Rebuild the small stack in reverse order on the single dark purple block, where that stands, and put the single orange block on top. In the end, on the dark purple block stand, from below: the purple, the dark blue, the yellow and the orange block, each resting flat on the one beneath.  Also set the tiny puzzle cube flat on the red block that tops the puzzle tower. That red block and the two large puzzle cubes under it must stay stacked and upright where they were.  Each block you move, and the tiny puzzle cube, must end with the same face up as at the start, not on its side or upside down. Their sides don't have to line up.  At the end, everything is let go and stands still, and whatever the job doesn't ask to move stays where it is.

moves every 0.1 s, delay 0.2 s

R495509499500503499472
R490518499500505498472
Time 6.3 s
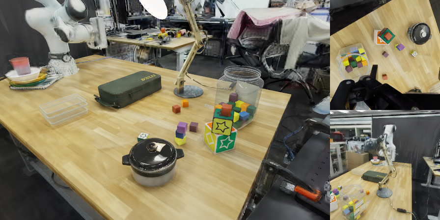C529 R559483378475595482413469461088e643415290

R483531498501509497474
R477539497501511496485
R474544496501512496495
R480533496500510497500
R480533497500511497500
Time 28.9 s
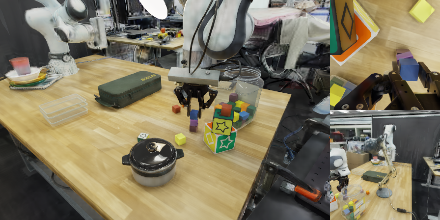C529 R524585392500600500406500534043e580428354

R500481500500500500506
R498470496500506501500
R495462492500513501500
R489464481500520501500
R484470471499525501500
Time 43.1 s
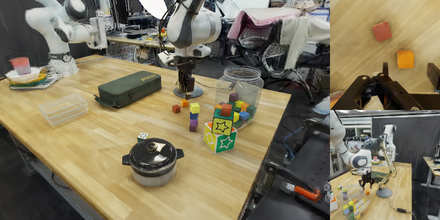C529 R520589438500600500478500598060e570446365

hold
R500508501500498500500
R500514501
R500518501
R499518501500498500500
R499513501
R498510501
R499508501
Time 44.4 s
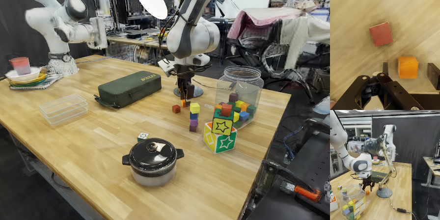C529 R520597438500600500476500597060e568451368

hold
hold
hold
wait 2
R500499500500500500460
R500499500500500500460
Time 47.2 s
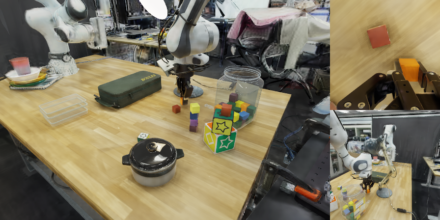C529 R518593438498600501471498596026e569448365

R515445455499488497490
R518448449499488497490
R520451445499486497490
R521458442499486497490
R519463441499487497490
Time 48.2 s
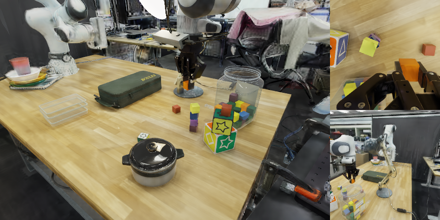C529 R520564406498600499444499583026e583421344

R512493466501493499490
R510501476502494499490
R509507485502496500490
R508511489502497499490
R506509493
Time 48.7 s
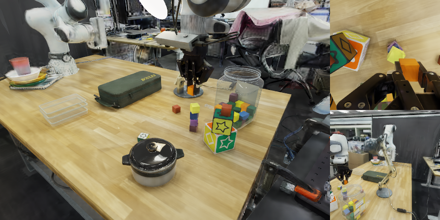C529 R522565394499600498437501578026e585418340

R504510497
R502510500
R502512501
R502513501
R501513501
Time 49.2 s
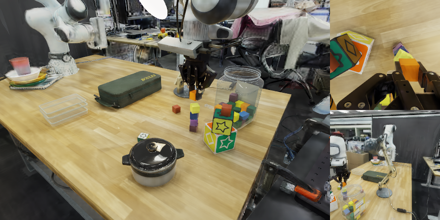C529 R523568392499600499436500577026e585418340

R501512501
R501510501
R500507501
R500504502
R500502502
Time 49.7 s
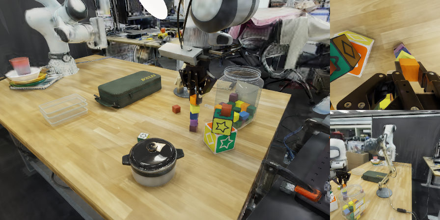C529 R524572392499600499436500577026e583420342

R500501502
R500501502
R500501502
R500501502
hold
hold
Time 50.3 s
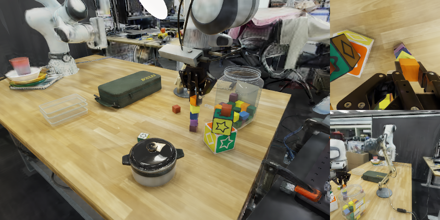C529 R524572392500600499435500576026e582420342

hold
hold
hold
hold
hold
hold
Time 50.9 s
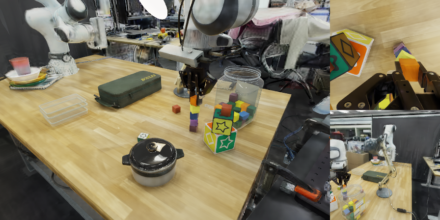C529 R524572392500600500436500576026e582420342

hold
hold
hold
R500500499500500500534
R500500499500500500534
R500500499500500500534
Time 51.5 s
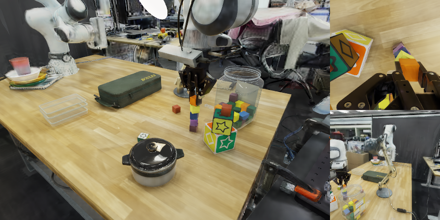C529 R524572392500600500436500577026e582420342

R500500500500500500525
R501492500500500500516
R501484500500500500506
R496475498499497500500
R492467495499495500500
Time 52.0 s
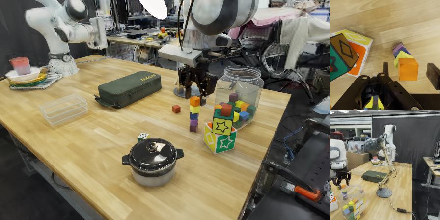C529 R524572393500600500436499577059e582420341

R479469489499491500500
R469475483499488500500
R469483482499487500500
R466496481498486499500
R465505482498485499500
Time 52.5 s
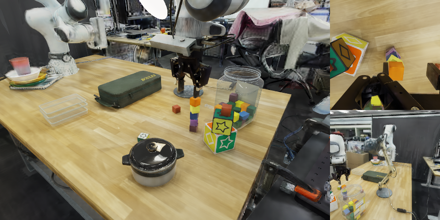C529 R516564391499600501431498572059e583419339

R463512483498485498500
R462520484498484498500
R461525484498484498500
R462527485498484499500
R462530486498484499500
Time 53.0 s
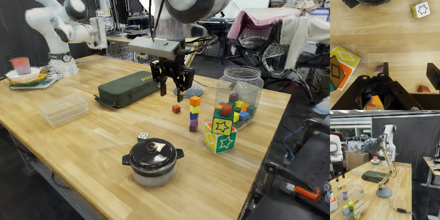C529 R502567384499600501419498559059e577423339

R462531487499484499500
R463530488499484500500
R472522492499488500500
R475521493499489500500
R478518495499490501500
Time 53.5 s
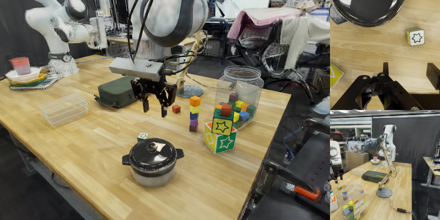C529 R489577378500600501411500545059e567431341

R480517495499490501500
R482516494499491501500
R484514495499492501500
R487510496499494501500
R490509497499495501500
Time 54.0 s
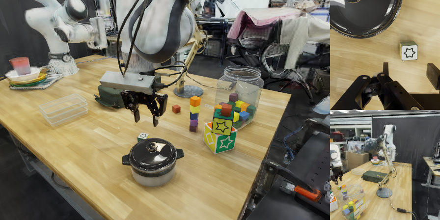C529 R484583376501600501407500537059e561437342

R493509498499496501500
R494509499499497501500
R495510499499497501500
R495510499499497501500
R496507499499497501500
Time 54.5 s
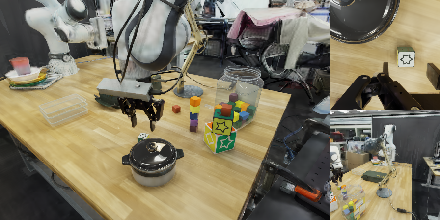C529 R482586376501600501407501536059e559440343

R496504499499497501500
R497502499499497501500
R497500499499497501500
R497500499499498501500
R497500499
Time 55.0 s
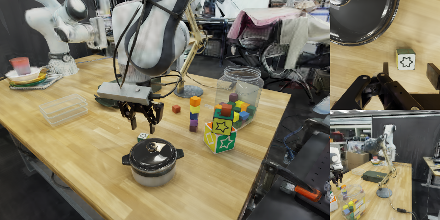C529 R482588376501600501406501535059e558441343

R498500498
R498500498
R499500498
hold
hold
